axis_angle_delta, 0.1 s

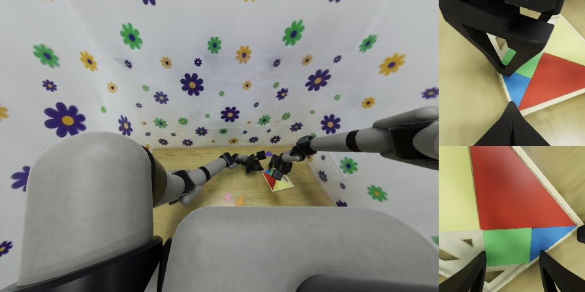R 448 -254 19, 5 8 -100, 53 84 9, 50. L 460 -183 17, -10 -85 -52, -99 12 0, 0. Base. Camera 64 60 624, 69 0 -72, 0 -100 0

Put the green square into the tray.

right position: -0.1 -0.1 0.0; rotation: -0.51 0.84 -0.20 0.3; gripper: 5.1
left position: -0.1 0.1 -0.2; rotation: 0.90 0.32 0.30 0.6
base: 0.0 0.0 0.0
